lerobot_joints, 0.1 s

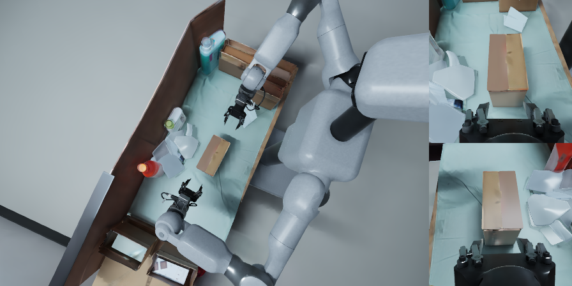R joints -127 -49 74 123 80 -20 -9, 335 23 235, 5 57 -82, 100 -8 0, 59. L joints 15 -10 25 -87 -29 -5 82, 383 352 236, -4 -57 -82, -100 8 -1, 59. Camera 311 287 1270, 6 -15 -99, -92 -39 0
{"right_j1.pos": -127.4, "right_j2.pos": -49.1, "right_j3.pos": 74.1, "right_j4.pos": 122.7, "right_j5.pos": 79.7, "right_j6.pos": -20.0, "right_j7.pos": -8.6, "right_grip.pos": 67, "left_j1.pos": 14.6, "left_j2.pos": -10.4, "left_j3.pos": 24.8, "left_j4.pos": -87.4, "left_j5.pos": -28.6, "left_j6.pos": -5.0, "left_j7.pos": 82.0, "left_grip.pos": 68}

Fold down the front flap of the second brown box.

{"done": true}
